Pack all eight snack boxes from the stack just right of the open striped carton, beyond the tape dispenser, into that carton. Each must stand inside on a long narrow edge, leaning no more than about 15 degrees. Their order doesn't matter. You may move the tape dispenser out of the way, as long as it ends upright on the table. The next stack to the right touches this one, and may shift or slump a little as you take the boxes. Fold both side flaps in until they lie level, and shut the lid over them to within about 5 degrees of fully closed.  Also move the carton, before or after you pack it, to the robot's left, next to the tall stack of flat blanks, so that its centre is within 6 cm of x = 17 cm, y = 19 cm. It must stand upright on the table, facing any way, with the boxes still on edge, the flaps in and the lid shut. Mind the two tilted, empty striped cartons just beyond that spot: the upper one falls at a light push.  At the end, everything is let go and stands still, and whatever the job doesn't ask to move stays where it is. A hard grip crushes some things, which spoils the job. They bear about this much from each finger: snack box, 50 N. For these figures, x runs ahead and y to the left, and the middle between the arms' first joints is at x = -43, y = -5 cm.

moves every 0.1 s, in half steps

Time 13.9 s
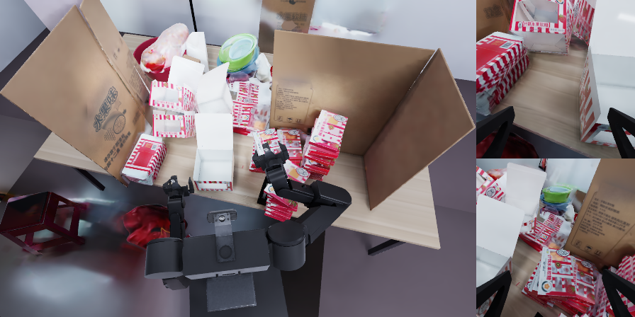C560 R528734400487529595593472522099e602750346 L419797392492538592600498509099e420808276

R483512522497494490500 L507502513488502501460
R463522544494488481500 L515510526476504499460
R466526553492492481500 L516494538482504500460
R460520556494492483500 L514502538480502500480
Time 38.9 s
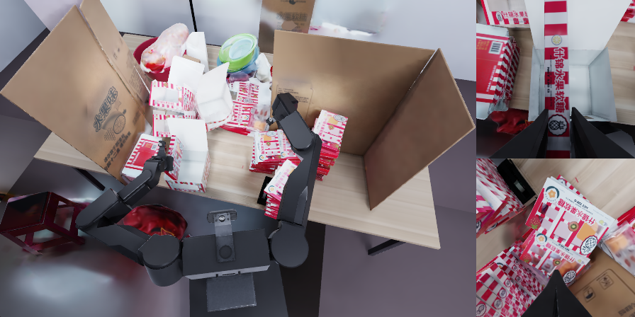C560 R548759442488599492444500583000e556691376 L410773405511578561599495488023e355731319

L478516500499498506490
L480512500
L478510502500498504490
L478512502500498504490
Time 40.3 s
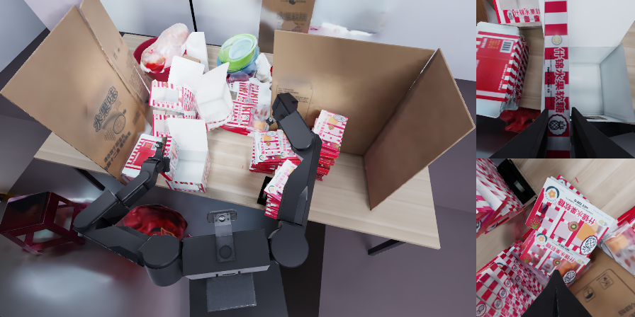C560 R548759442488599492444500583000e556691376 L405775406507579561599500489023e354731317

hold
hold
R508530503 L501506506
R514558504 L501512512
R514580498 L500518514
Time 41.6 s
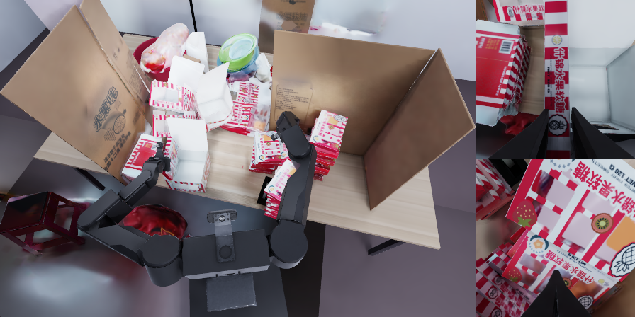C560 R557794443490599492443501582000e557714380 L403782410506578562600501490023e356734319

R514564502e487556505 L512526501
R496558500 L511514495
R488556501 L511504487
R470540495 L513512495494502499490
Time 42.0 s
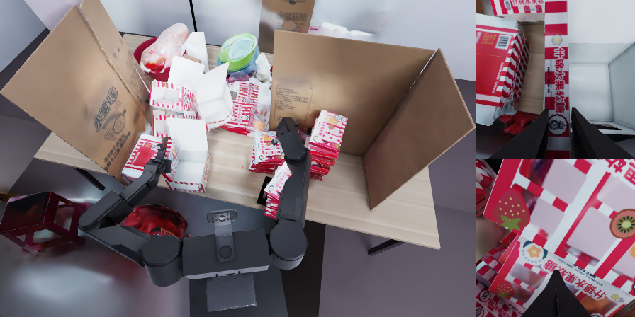C560 R557804443490599493444501583000e555721380 L403786409505579561600500491023e356735320

R455520489 L516522504488504499490
R443506490 L513532513488502499490
R435502489499496506500 L514540520490500499490
R433500488500496504500 L512548515492502497490
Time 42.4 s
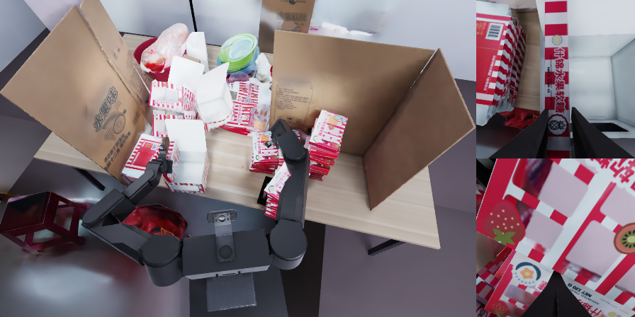C560 R549806441491599493446501584000e555722381 L403792411505583555599500489023e358737322

R431500488498496504500 L509554511494502497490
R451500492498496504500 L501566506494500497490e515540506
R464502498500496504500 L504572504494500495490e516544504
R490472501 L505566507497498494490
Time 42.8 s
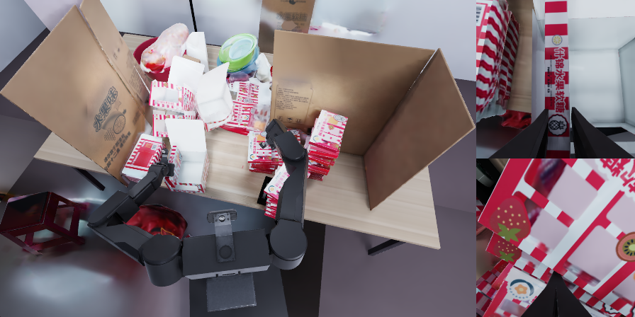C560 R543805440491599492445502583000e554721381 L402805411507585553599499489023e360743323

R506444501 L503554508497498494490
R508446505 L505532509
R523442507 L508524505
R524444499 L511518507
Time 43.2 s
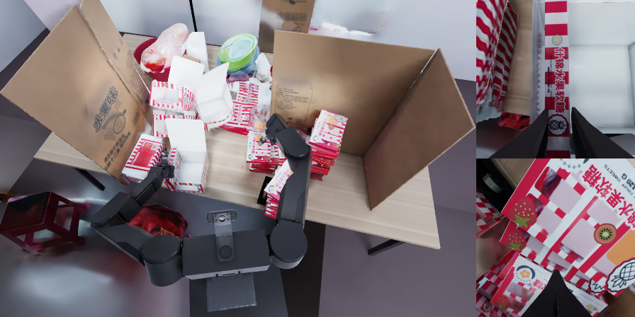C560 R542794441488599492444500583000e556714380 L401812412507585552599498490023e362746324

R522436500 L513524506
R521424506 L514524504
R524426505 L514522502498502496490
R524432503 L514520502
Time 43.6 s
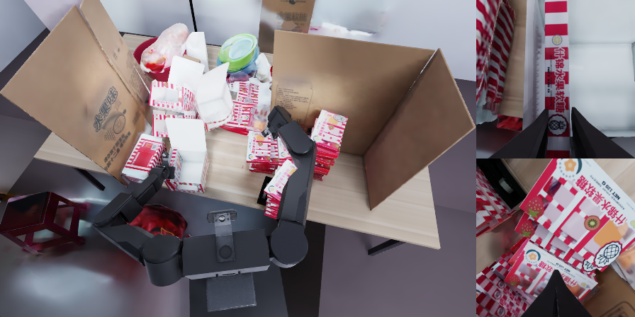C560 R544780441488599492443500582000e557705379 L401815413508585552599497489023e362748324

R524432505 L514514502
R524430505 L516508502
R524430505 L516506500
R518460502 L516506502498502496514
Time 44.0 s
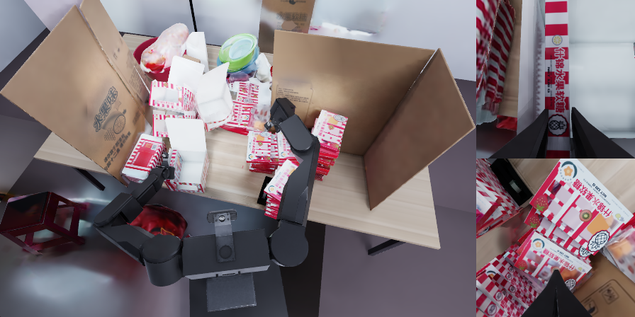C560 R546766442488599492444500583000e557696377 L400816413508585552599497489024e363748324

R512488501 L518506502498502496505
R508506497 L516504500
R508510497 L514502500
R508510497 L508502499
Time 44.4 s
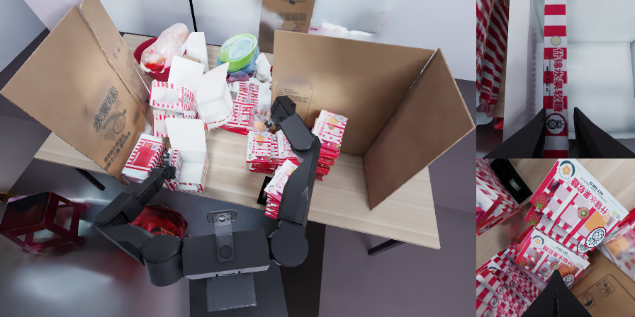C560 R546764443488599493444499583000e557695377 L402817413509585552599496489028e363749325

R508510497 L506502499
R506508497 L504502498
R506508497
R506506499
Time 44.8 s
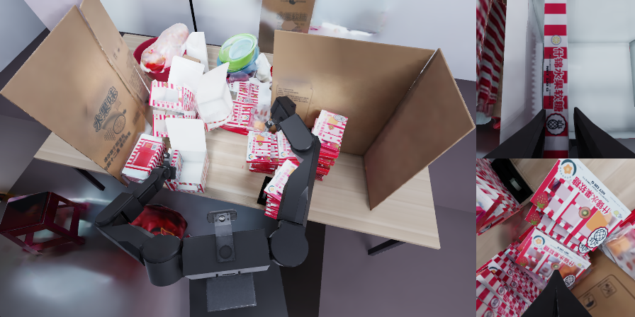C560 R547765442489599493444500583000e557695377 L402817413510585552599496489028e363749325

R504504498 L500490500
L500478500
L498468502
L497458506
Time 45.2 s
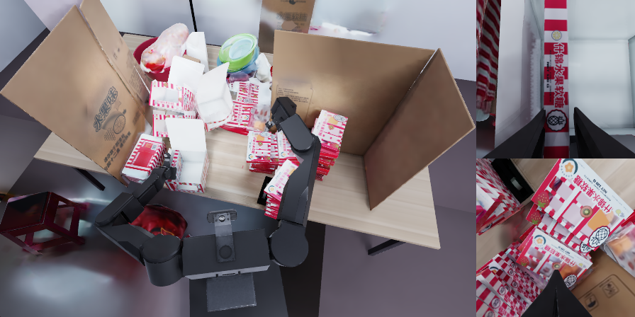C560 R547765442489599492444500583000e557696377 L404817412510586550599495489028e363748325

L495432508
L489406511506498503500
L490410515508500501500e483474488
L516420518509502495535e492486497
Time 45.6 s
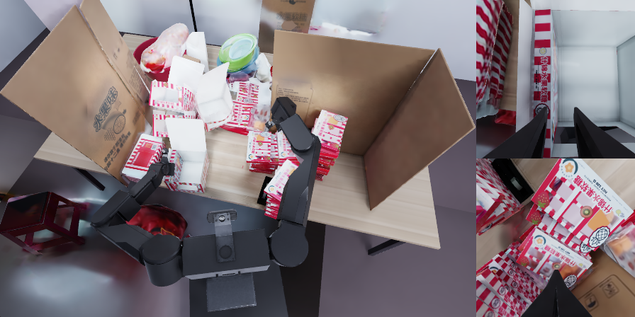C560 R547766442489599492444500583000e557696377 L403805412510586549599494490034e361745324

L532428516507500493535
L535440512505502494523
L556448524507502491506
L573460530506502485500
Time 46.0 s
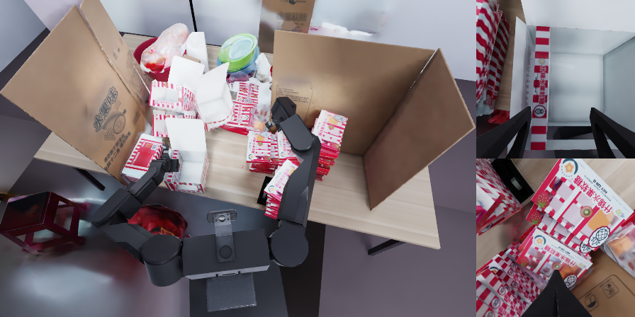C560 R547766442489599492444500583000e557696377 L410799414514586550599488492062e363745326

L589468528504504482500
L554470522505502491500
L548468521505502491500
L556466524506498487500e526520523
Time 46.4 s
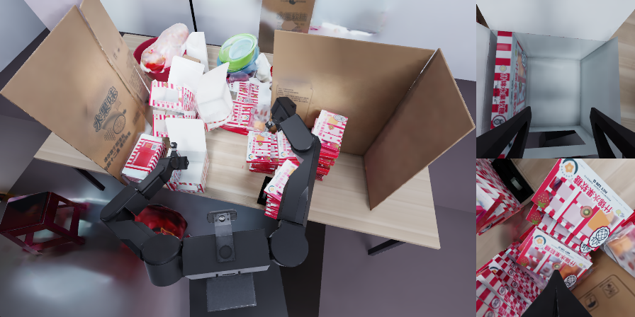C560 R547766442489599492444500583000e557696377 L422797417521584549598480492062e367748331

L577464531506500483500e537528530
L558476521505502489500
L545494511499500490500
L547494513499496488500
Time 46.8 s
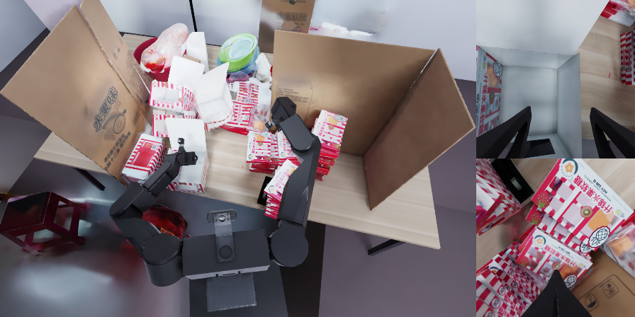C560 R547766442489599492444500583000e557696377 L434793420529581551595471492062e373752336

L568486524500498484500
L555490516499502488500
L540492519501498490500
L540490523501494488500
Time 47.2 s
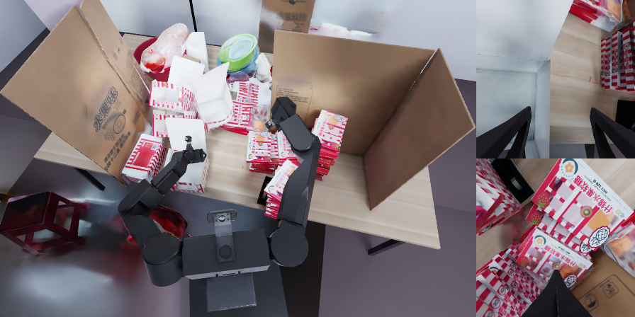C560 R547766442489599492444500583000e557696377 L445791423536578551592462492062e380755341

L562488525500496484500
L553494514499500488500
L543494515499498490500e537524514
L542496521497494488500
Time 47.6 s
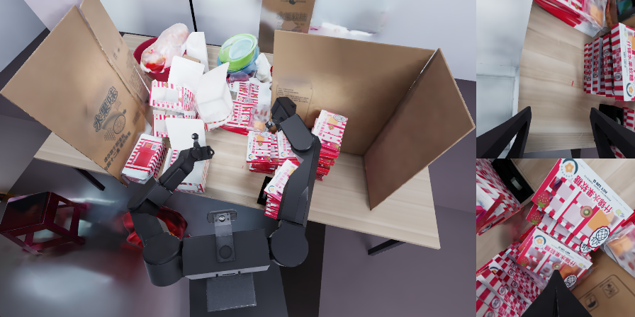C560 R547766442489599492444500583000e557696377 L457790426543575550588454493062e387759345

L564492525500494484500
L551492516501500490500
L540494517499498490500
L540494523497494488500
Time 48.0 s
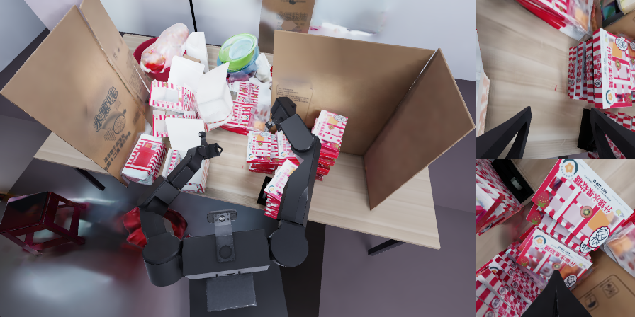C560 R547766442489599492444500583000e557696377 L468788429549571551584446494062e395762348

L562492525498496484500
L551492514499500490500
L541498515499498488500
L544502523500494484500
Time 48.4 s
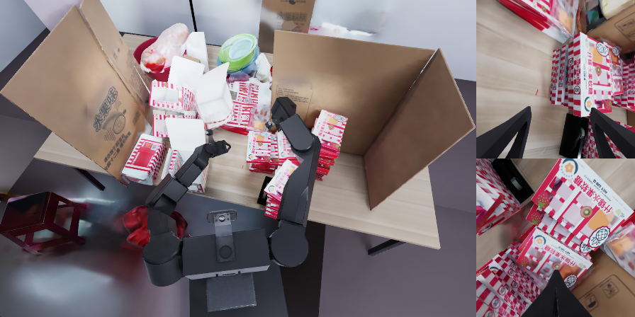C560 R547766442489599492444500583000e557696377 L479786432555566551578438494062e404765351

L552506522496494481500
L567512512496498477500e561536499
L551516514498496478500e551538492
L535526512496494481500
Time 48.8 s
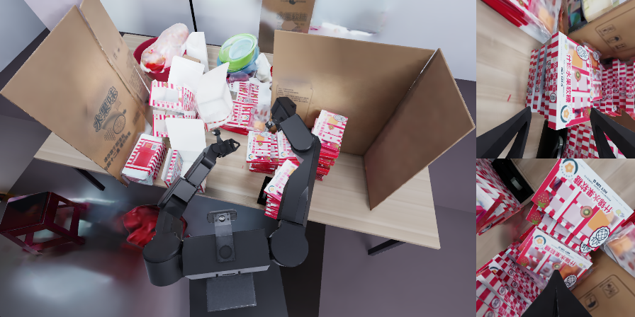C560 R547766442489599492444500583000e557696377 L492788434565556551568427495062e414771351

L515520510495496489500
L511512509497496490500
L513510510499496488500
L518518504497498490500
